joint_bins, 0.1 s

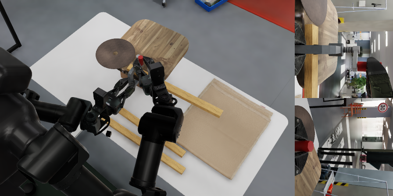R joints -13 -38 6 -119 -36 32 39, 511 -89 339, 50 85 -16, 86 -51 2, 19. L joints -18 8 -66 -97 18 7 73, 477 -64 215, 99 10 -6, 10 -99 1, 14. Camera -68 -611 1270, 41 35 -84, 64 -77 -1

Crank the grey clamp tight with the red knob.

128 129 130 125 129 130 126 0 128 128 128 128 128 128 128 0
